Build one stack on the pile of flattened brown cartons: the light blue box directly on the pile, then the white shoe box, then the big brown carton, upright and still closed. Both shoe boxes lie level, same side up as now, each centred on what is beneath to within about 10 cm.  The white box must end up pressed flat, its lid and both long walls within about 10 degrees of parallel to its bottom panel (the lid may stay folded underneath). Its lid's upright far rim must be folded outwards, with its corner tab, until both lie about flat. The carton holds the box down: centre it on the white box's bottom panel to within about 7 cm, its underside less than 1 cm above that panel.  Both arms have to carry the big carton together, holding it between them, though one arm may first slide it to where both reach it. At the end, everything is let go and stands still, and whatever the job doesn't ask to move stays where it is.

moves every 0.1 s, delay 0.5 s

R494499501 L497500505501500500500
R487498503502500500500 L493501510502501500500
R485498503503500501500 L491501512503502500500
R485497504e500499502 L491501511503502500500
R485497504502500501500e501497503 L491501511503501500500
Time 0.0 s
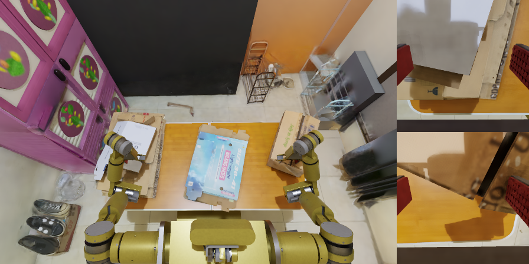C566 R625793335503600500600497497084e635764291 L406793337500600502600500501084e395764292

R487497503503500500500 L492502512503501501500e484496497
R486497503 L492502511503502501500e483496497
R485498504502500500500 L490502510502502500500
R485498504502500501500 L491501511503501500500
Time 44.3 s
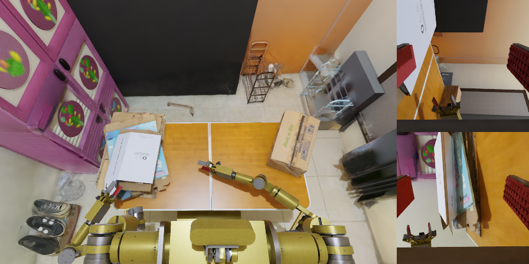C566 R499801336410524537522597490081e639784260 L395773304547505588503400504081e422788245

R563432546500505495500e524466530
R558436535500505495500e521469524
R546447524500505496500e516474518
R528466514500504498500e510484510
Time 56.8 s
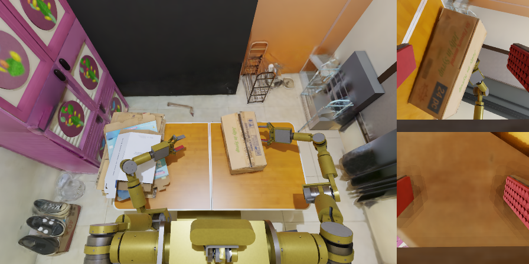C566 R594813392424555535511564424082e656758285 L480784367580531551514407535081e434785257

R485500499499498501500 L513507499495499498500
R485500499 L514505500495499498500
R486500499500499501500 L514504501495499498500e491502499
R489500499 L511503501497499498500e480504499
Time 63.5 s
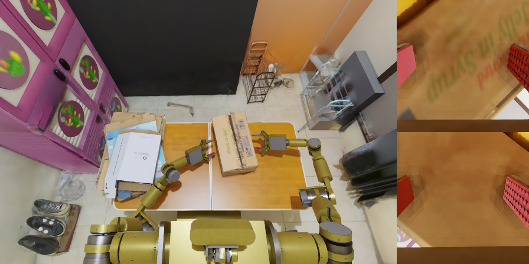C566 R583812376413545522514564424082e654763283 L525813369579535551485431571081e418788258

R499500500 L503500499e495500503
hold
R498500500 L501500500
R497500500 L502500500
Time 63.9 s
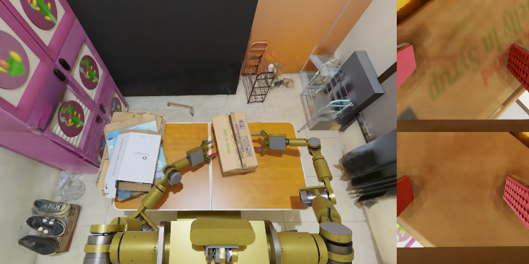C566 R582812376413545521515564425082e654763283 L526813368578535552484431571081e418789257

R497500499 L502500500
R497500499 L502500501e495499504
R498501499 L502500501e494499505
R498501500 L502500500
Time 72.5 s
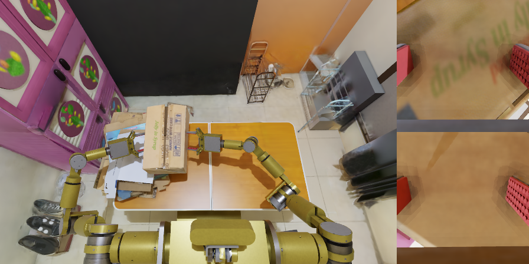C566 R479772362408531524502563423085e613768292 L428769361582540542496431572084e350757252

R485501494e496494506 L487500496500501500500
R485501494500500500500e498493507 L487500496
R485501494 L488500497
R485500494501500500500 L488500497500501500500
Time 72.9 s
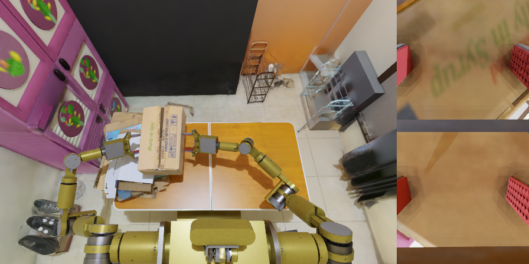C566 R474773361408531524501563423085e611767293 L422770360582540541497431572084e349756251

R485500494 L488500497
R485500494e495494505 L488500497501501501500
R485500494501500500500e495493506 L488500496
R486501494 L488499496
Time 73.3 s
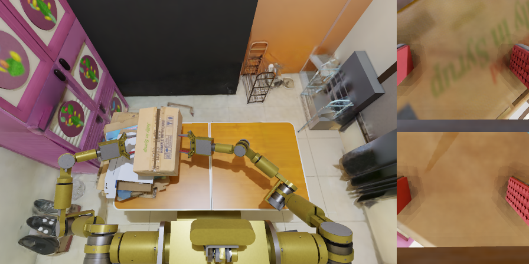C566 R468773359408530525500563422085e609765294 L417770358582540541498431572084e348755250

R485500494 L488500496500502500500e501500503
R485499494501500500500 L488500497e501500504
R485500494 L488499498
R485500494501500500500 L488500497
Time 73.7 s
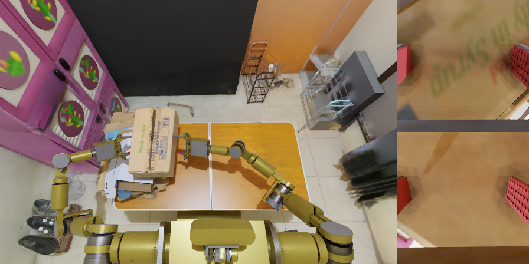C566 R462774358408530526499563422085e605764295 L411770357582541540499431572084e347753250

R485500494 L488500497
R485500494501500501500 L488500496501501501500
R485500494 L488500496
R485500494e491495502 L488499497
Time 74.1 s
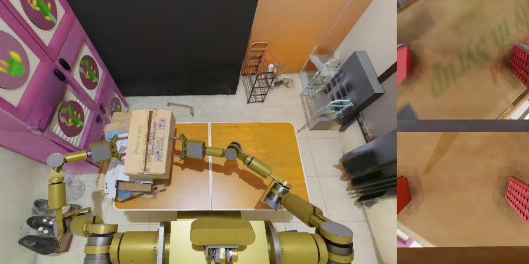C566 R456774356408530526498563422085e602763296 L405770356582541539500431573085e347753251

R485499494e490494502 L488499497500502500500
R486503494 L489503497
R487506495 L490506497
R487507496 L490508497
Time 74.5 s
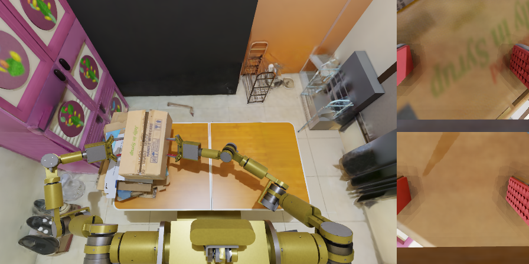C566 R451775354408529527497563422085e597762295 L400770355582542539501431572085e346751250

R487507495 L490508497
R487507495 L490508496
R490505496 L493506497
R494507497 L497508498
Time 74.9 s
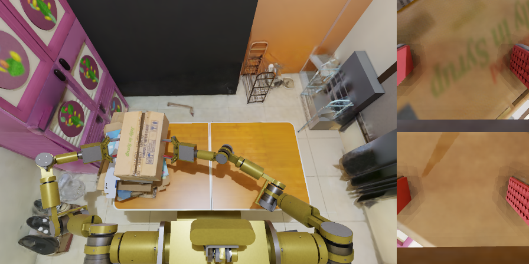C566 R445776353408529527497562422085e593761295 L394771354583542538502431573085e345750251

R497511498 L500512499
R497513498 L501514499e506509501
R497512498 L501513499e506509501
R498510498 L501511499
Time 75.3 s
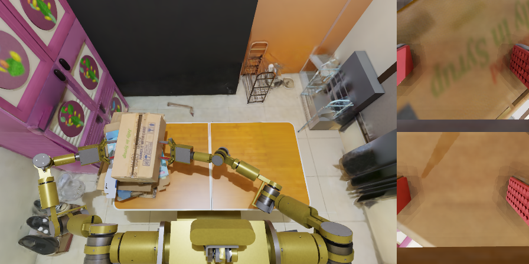C566 R441779352408529527497562422085e589761293 L389775352583542538502432573085e345750251

R498509498 L500510499
R498509498 L501509499
R498505498 L501505499
R499504498 L501505499
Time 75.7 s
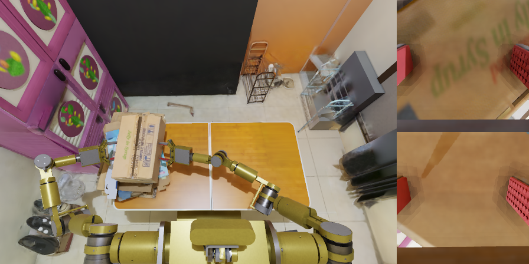C566 R440784352408529528496563422085e587762291 L388779352583542538502431573085e346751252

R499505498 L501507499
R499506498 L502507499
R499506498 L502506500
R499505498 L501506500
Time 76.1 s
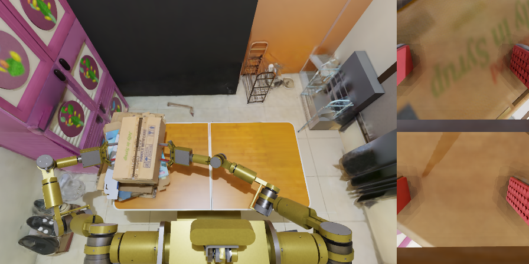C566 R439788352408529528496563422085e587763290 L388783352583542538502431573085e348753252

R499505498 L501506499
R498504498 L501505499
R499503498 L501504499
R499503498 L501504500
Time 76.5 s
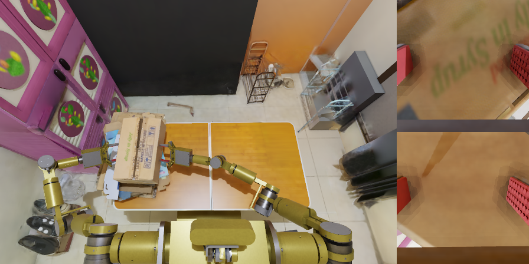C566 R439790352408529528496563422085e586763290 L388785352583542538502431573085e348753252

R499502498 L501503500
R499502498 L501503499
R499502498 L501503499
R499502499 L501503499
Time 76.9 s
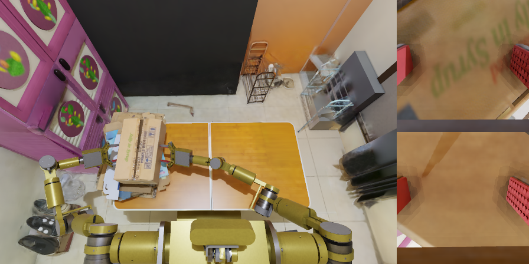C566 R439793352408529528496563422085e586764290 L388787352583542538502431573085e348754252

R499502499 L501503500
R499502498 L501503500
R499501498 L501502499
R499501499 L502502499
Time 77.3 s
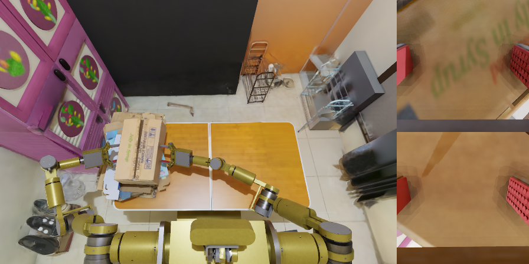C566 R439794351408529528496563422085e586764289 L388789352583542537502431572085e349754252

R498502499 L501503500
R499502498 L501503500
R499502498 L501502499
R499501498 L501502499
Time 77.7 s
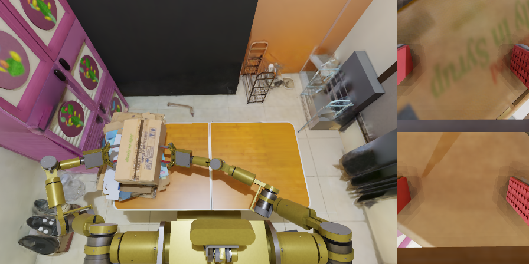C566 R439795351408529528496563422085e586764289 L388790352583542537502431572085e349755253

R499501498 L501502500
L501501499
hold
hold
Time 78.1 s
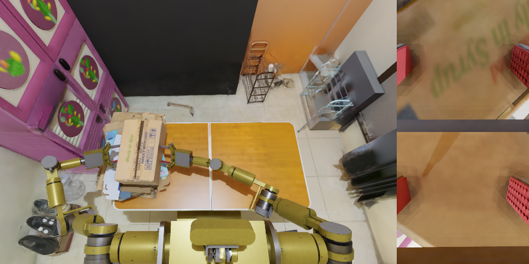C566 R439796351408529528496562422085e586764289 L388791352583542537502431573085e349755253

hold
hold
hold
hold
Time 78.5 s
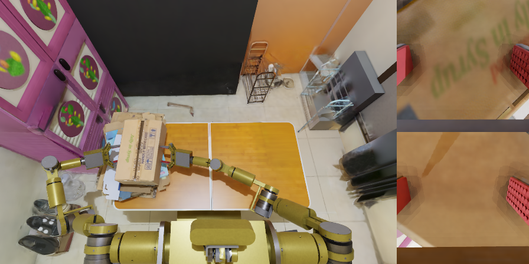C566 R439796351408529528496562422085e586764289 L388791352583542538502431572085e349755253

hold
R499500499 L501502500
R500501499 L501503500
R500502498 L500502499
R500502498 L500502499
L501502499
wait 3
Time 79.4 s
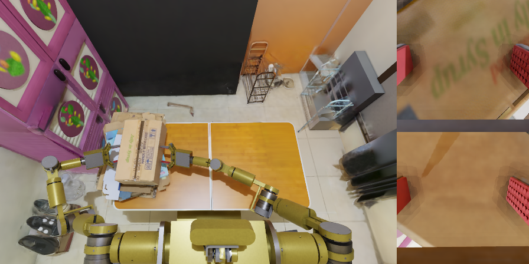C566 R439797351408529528496563422085e586764289 L388792352583542538502431572085e349755253

R505499499 L494501500
R511499499 L488500500
R508500500 L492499500
R515487500 L486484500
R524470499 L476470500
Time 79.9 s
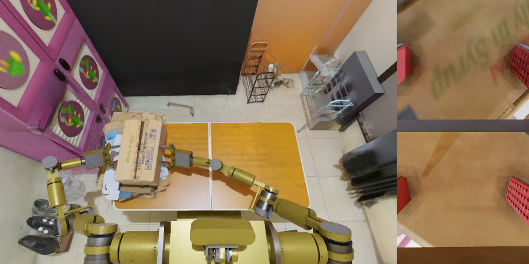C566 R439797351408529527496563422085e587765289 L388792352583542537502431572085e349755253

R529466500 L471464501
R530466501503500499500e536483521 L471464501
R518480502503500499500 L483479502
R506495503 L495493502
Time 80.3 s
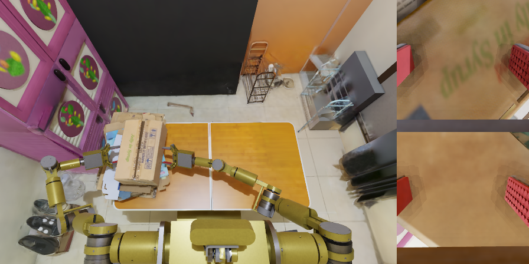C566 R443794349408528526497562421084e593763292 L385791351584541536503431573083e348752255

hold
hold
hold
hold
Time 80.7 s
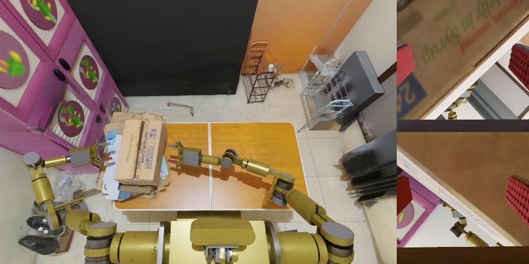C566 R454781350408528527497564423084e606757301 L374777352583541537503430572083e344744258

hold
hold
hold
hold
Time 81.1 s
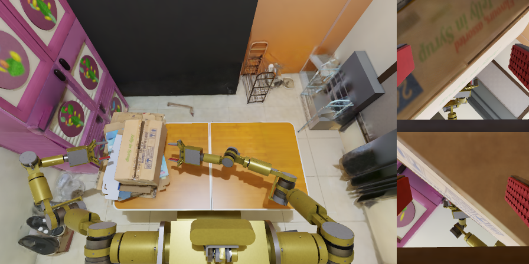C566 R454781350408528527497564423084e607756302 L374777352583541537503430572083e343743258

hold
hold
hold
hold
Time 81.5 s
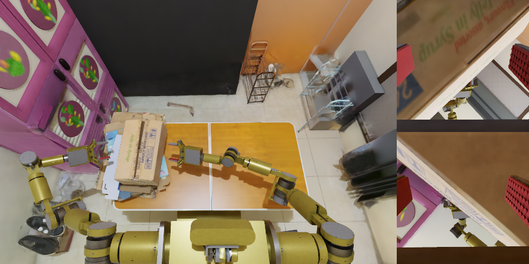C566 R454781350408528527497564423084e607756302 L374777352583541537503430572083e343743258

hold
hold
hold
hold
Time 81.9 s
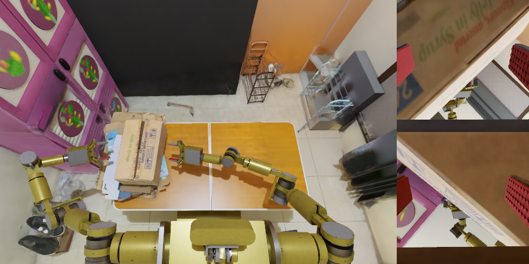C566 R454781350408528527497564423084e607756302 L374777352583541537503430572083e343743258

done
